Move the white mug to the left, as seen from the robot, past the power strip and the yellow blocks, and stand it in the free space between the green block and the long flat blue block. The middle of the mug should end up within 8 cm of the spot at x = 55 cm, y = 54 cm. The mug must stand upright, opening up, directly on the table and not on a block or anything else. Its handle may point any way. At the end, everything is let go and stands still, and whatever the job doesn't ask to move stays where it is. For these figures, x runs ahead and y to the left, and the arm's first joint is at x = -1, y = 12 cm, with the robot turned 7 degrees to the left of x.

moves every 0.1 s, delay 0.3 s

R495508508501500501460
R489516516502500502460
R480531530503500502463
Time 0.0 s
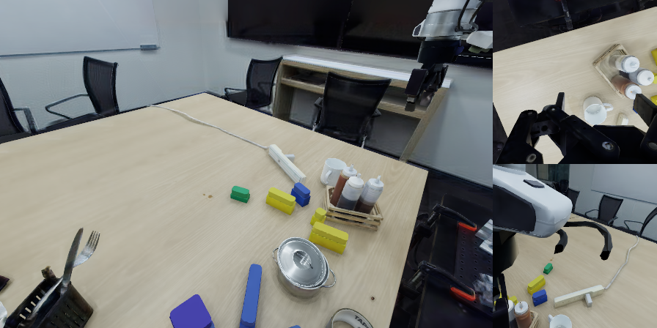C535 R620547390508599490416502445088e677441302

R473543540503500503473
R468555548502500503482
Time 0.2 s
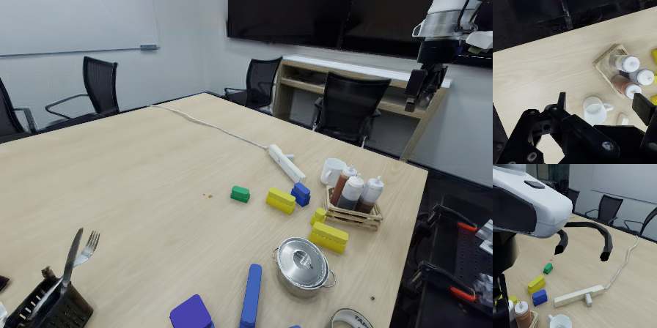C535 R619548391508599491416502445080e677441303

R464562553502500503491
R463568554
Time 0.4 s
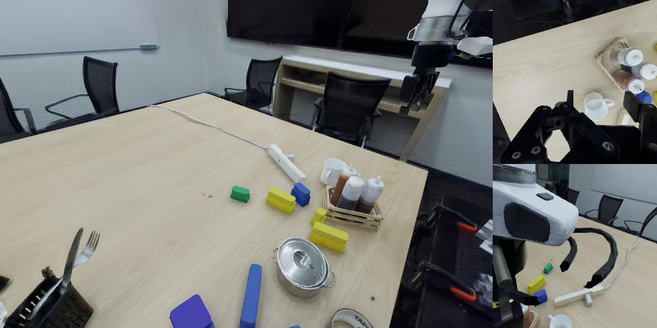C535 R617552394507600493416502445062e674441306

R463572553501499502500
R466575549502499503500
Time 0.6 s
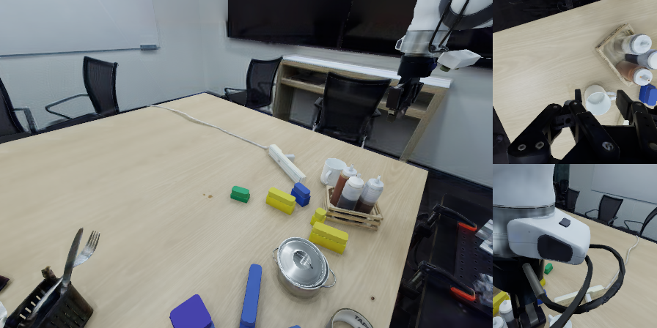C535 R613559400505600495416502446048e668441313

R470576545502499503500
R477571535503499503500
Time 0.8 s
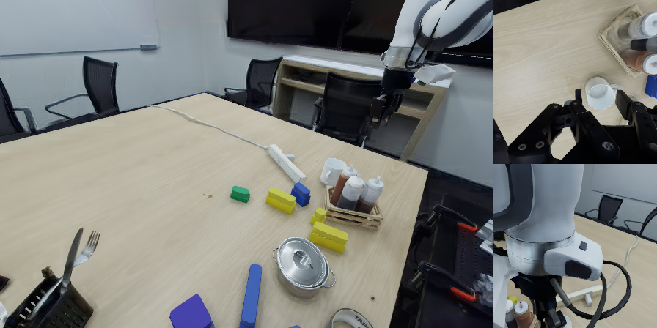C535 R608569407504600496416502446048e661442323

R481565528503499503500
R486553519502499503500
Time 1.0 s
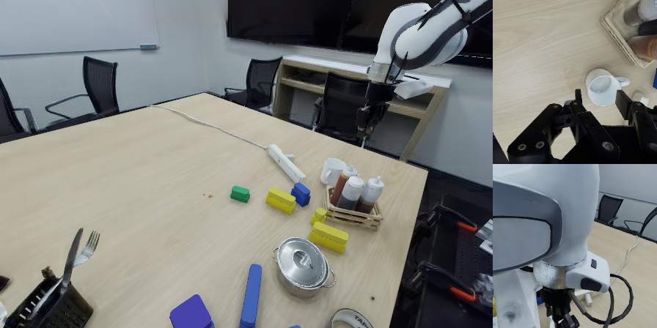C535 R604580414503600497416501446048e653446332

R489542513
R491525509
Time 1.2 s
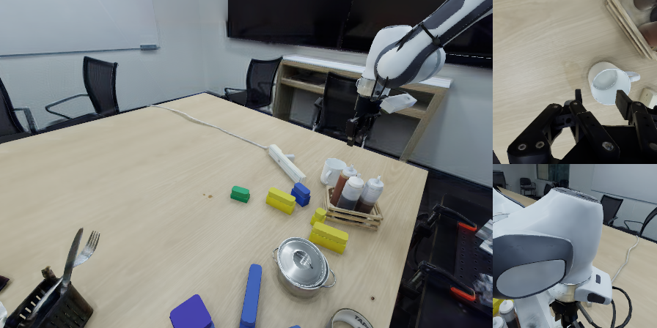C535 R602591418502600499416501446048e646451340

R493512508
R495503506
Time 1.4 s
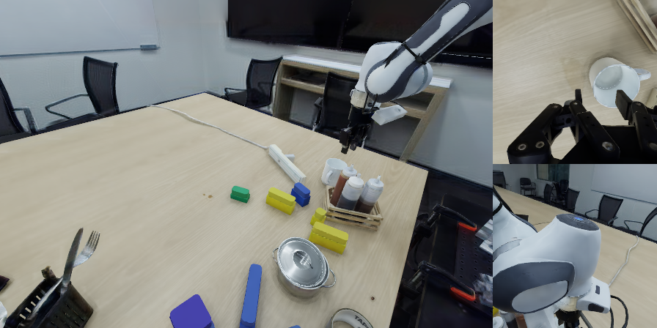C535 R600600420502600499416501446048e642455345

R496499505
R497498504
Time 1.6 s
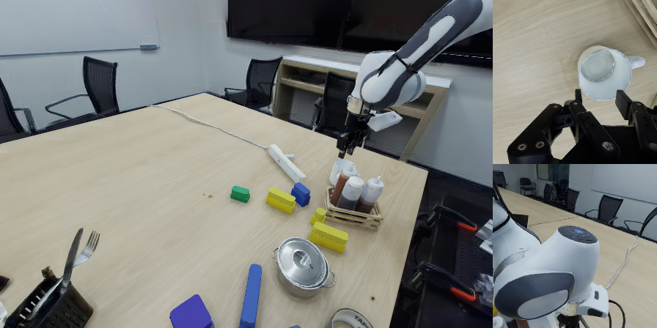C535 R600604421502600499416501446048e639457348

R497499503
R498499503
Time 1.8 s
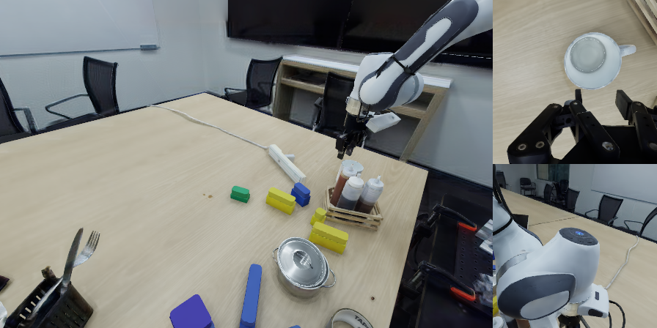C535 R599605421502600500416502446048e639458348

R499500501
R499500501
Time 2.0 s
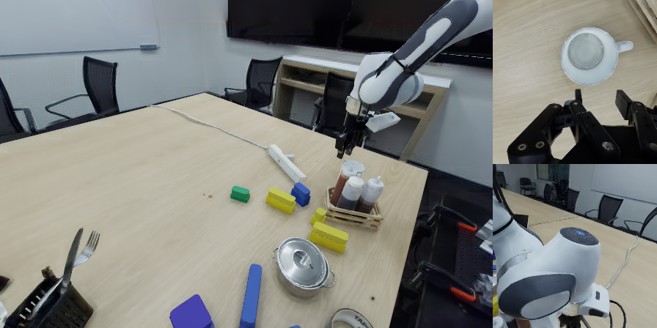C535 R599604422501600500416501446048e639458348

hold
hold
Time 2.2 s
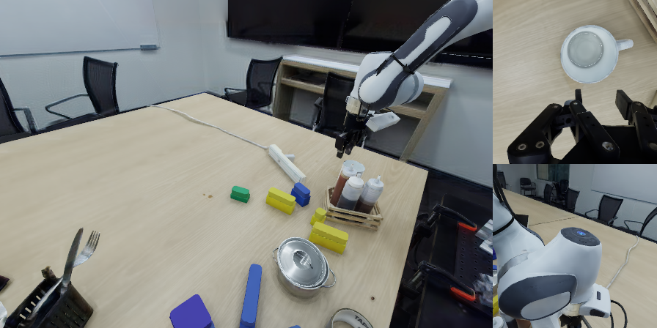C535 R599604422500600500416500445048e639458349

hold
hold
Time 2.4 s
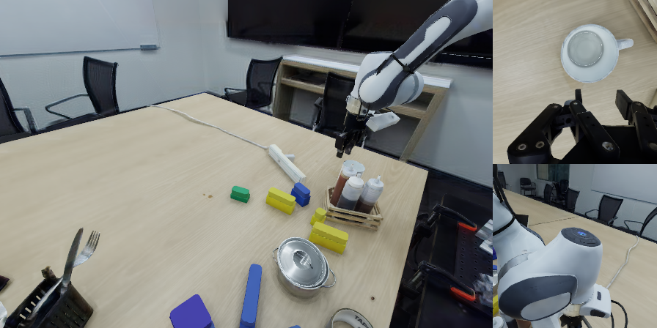C535 R598604423500600500416500445048e639458349

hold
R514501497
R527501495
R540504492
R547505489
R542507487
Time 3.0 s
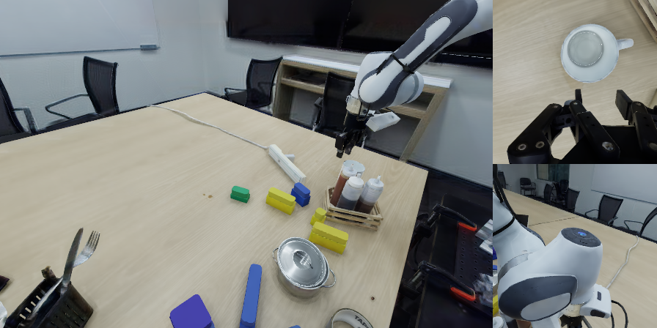C535 R599604423500600500416500445048e640458349

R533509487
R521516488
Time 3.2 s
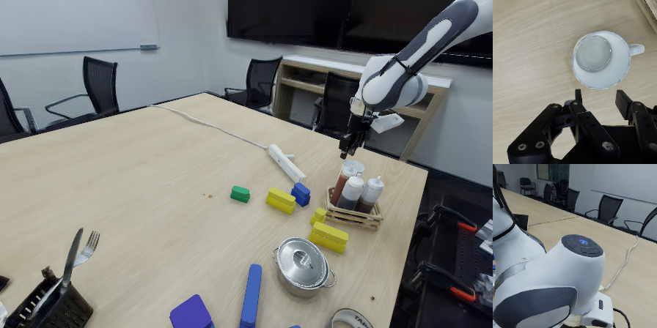C535 R605606423500600500416500445048e641458350

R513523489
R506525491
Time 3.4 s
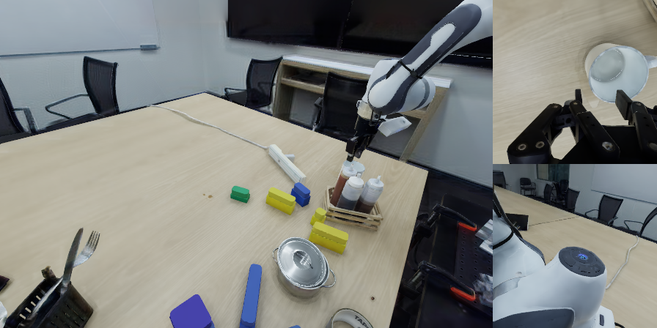C535 R611608422500600500416500445048e643458350

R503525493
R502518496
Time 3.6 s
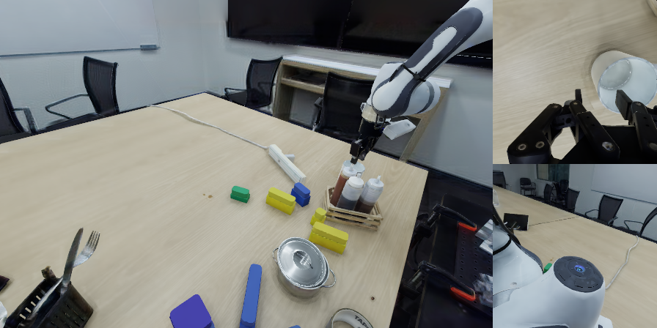C535 R614611421500600500416500445048e643458351

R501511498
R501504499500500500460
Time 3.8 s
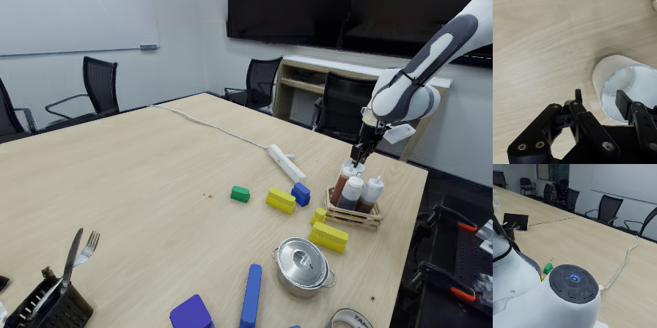C535 R615614420500600500416500445048e643460353

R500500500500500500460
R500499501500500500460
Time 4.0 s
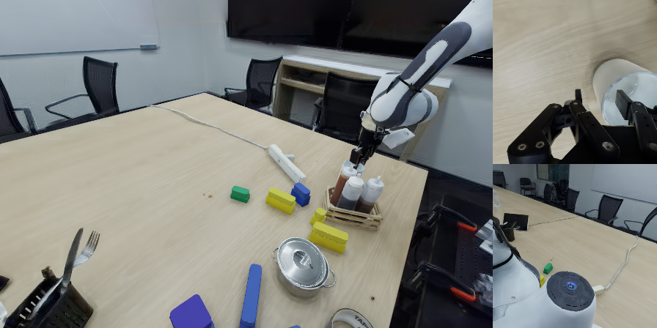C535 R615617419500600500416500445048e642461355

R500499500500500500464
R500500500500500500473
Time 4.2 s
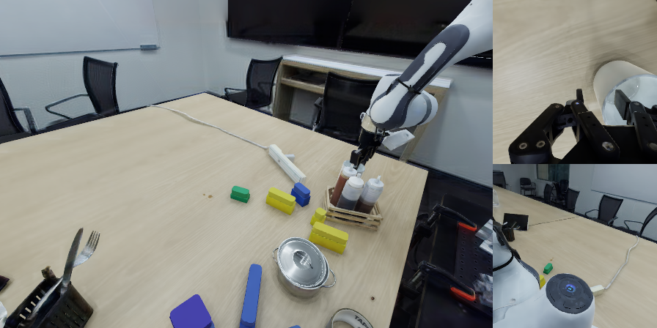C535 R615618419500600500416500445040e641462355

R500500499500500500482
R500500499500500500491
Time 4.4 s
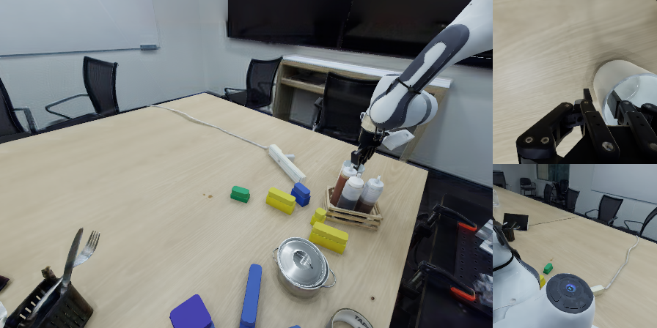C535 R615618419500600500416500445022e641462355

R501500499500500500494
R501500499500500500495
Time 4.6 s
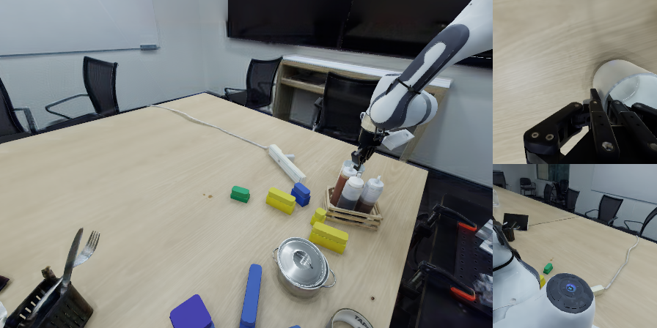C535 R615618419500600500416500445007e641462355

R501500499500500500495
hold
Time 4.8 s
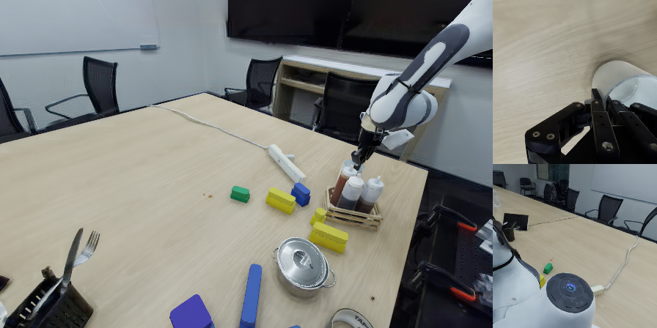C535 R615618420500600500416500445006e641462355

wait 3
R501491499
R501482499
R501466499
R501451498
R502442497
R503439494
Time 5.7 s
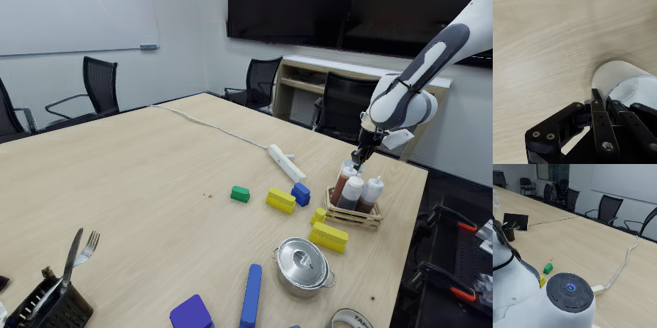C535 R615617420500600500416500445006e642461355

R504453492
R504468490
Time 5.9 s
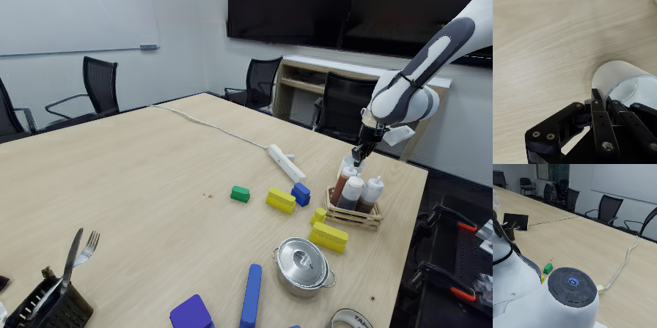C535 R614613421499600501416499445006e643459352

R504482490
R504490491499501497495
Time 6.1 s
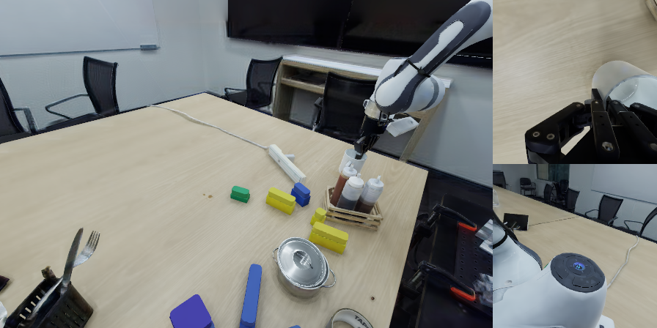C535 R614605422498600501417499445006e646455348

R503492493499501497495
R502491495
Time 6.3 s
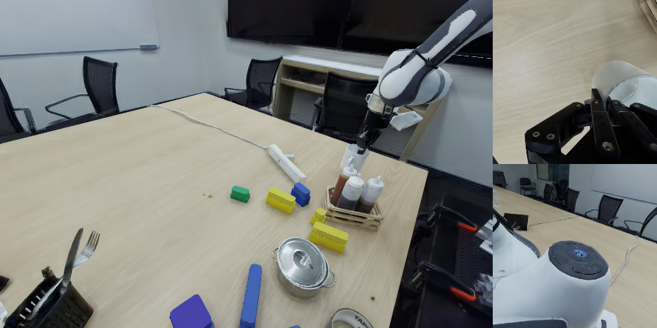C535 R614601421498600501417499445006e647453346

R501491496
R500492497
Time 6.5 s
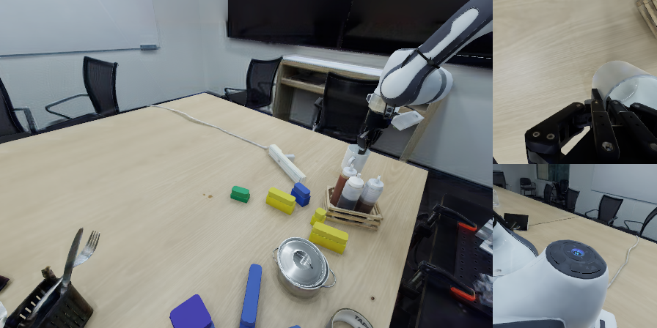C535 R615601420498600501417499445006e648453345

R501494498
R501497499
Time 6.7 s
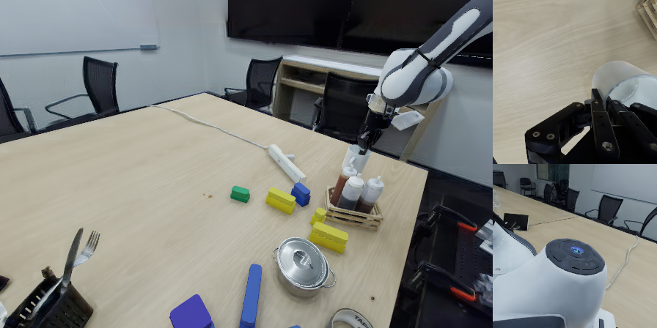C535 R615601420500600500417500445006e648453345

hold
hold
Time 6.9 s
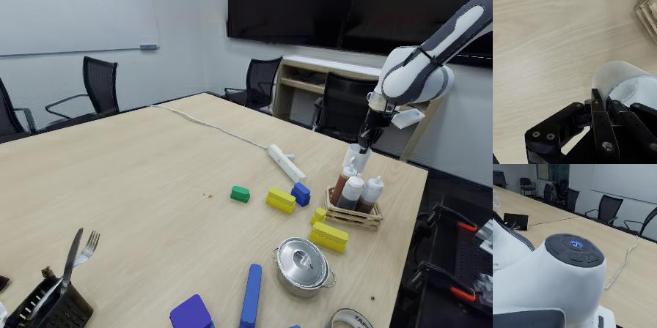C535 R615599419500600500416500445006e648452344

R500502501
R500502501
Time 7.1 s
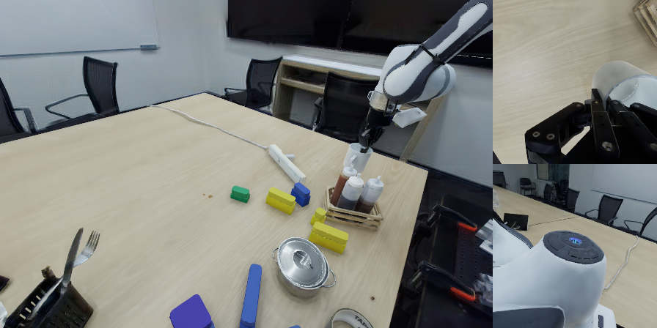C535 R615599419500600500416500445006e648451343

R499502501
R499502501
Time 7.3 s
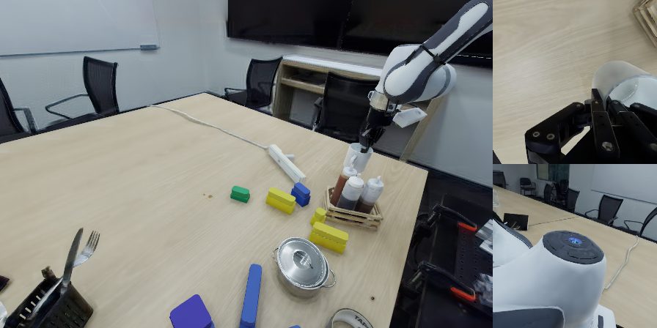C535 R615599419500600500416500445006e648451343

R499502502
R499502502
R499502502
R499502502
R499502502
R499502502
R499501502
R499501502
R499500502
R499500502
R489494502
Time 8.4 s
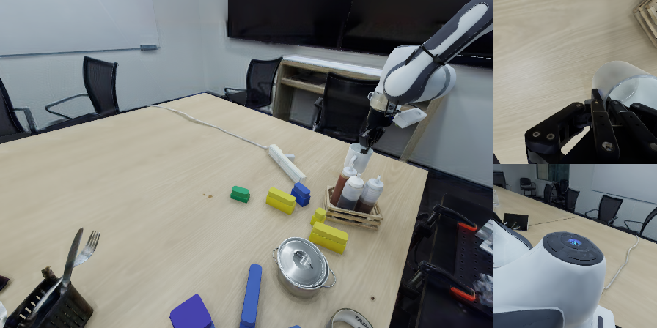C535 R616599419500600500416500445006e648451343

R479489501
R460483496
R446478490
R433477482
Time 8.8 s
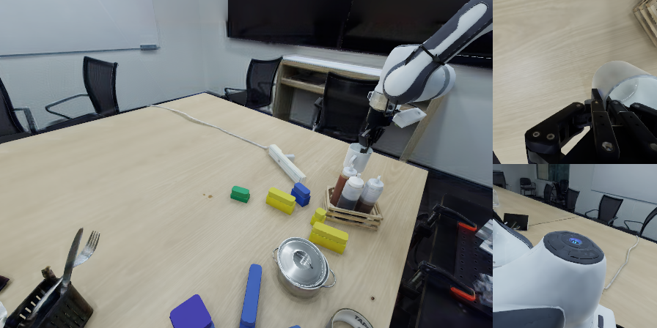C535 R614598419500600500416500445006e648452343

R427477476
R426480470
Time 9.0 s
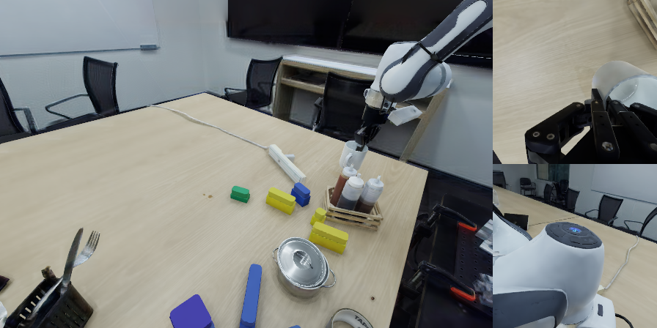C535 R609597420500600501417500445006e647452342

R428484467
R430489464
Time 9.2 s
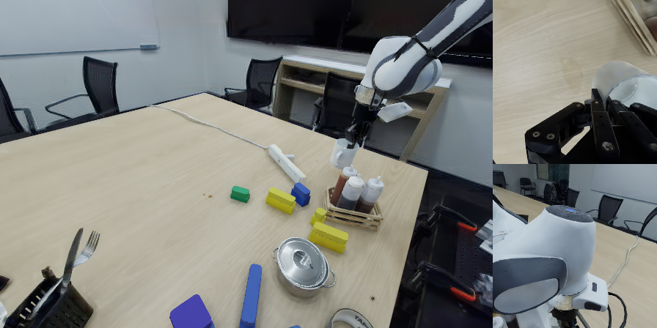C535 R598593417500600501417500445006e645452341

R432493463
R433498460
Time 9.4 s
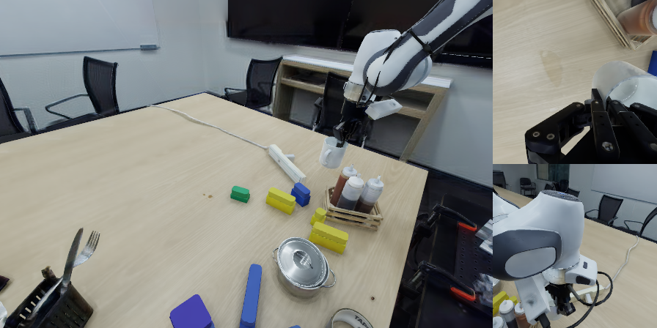C535 R586590413499600501417500444006e642452339

R433501459
R434504457
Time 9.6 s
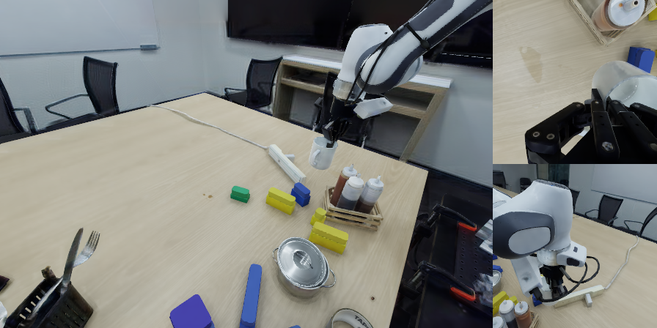C535 R574588407499600501417500444006e639452337

R435506455
R436508454
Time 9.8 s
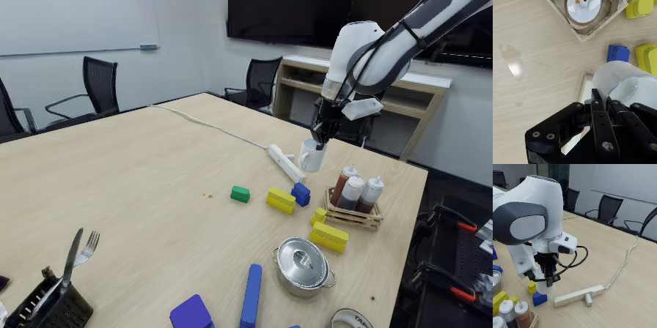C535 R563587400499600501417499444006e636453336

R437510452
R439513451
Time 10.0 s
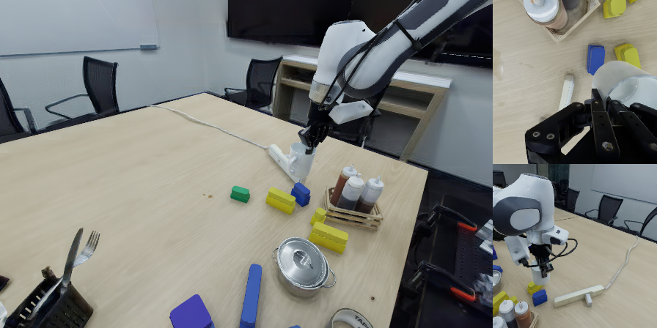C535 R553588393499600501417499444006e632455335

R439516451
R443521452
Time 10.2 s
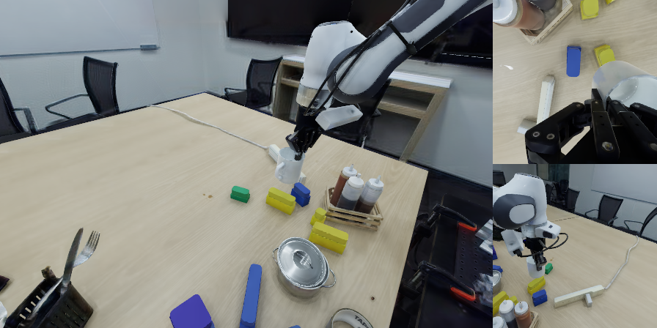C535 R543588386499600501417499444006e628457333

R445524453
R452529458
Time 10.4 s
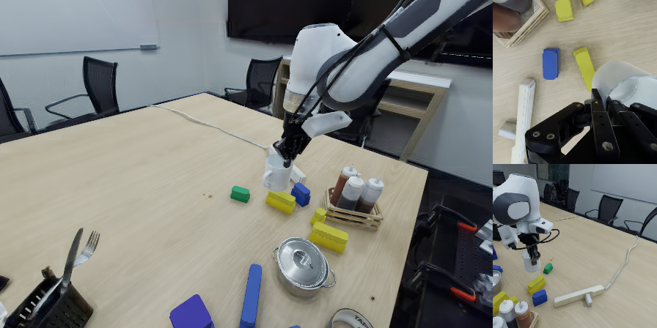C535 R533590377498600501417499444006e623460332

R457532463
R466537472
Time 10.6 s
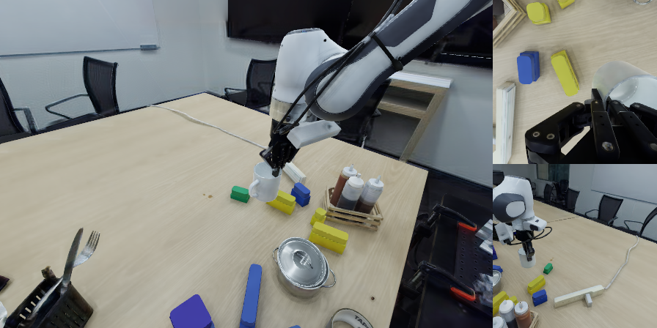C535 R524592369498600501417499444006e618463331

R472540478
R480541486
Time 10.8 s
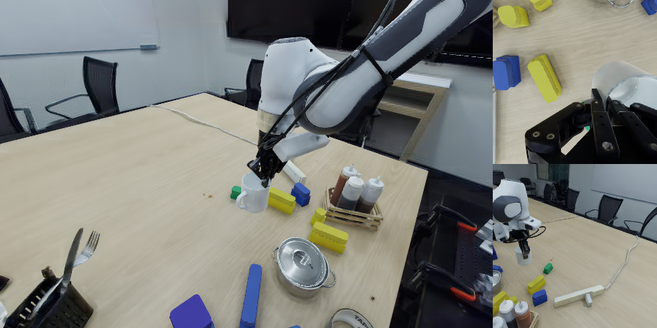C535 R517596362499600500417499444006e613467329

R485541492
R490535496
